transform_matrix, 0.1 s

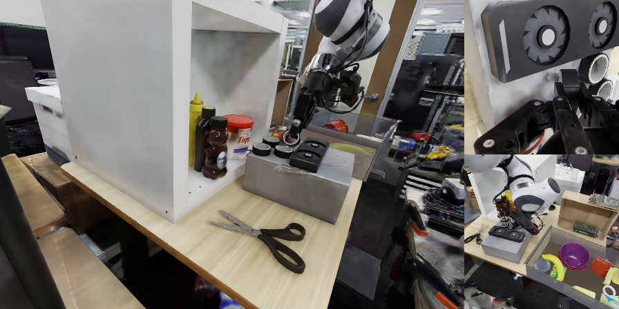R 466 4 140, 7 58 -81, -1 82 58, 18. Camera 310 588 313, 46 -79 -40, -84 -54 10
matrix: -0.998 -0.014 0.069 0.466 0.029 0.817 0.576 0.004 -0.064 0.577 -0.814 0.140; gripper: 0.018

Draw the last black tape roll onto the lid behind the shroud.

matrix: -0.998 0.000 0.069 0.469 0.040 0.816 0.577 0.002 -0.056 0.578 -0.814 0.140; gripper: 0.000
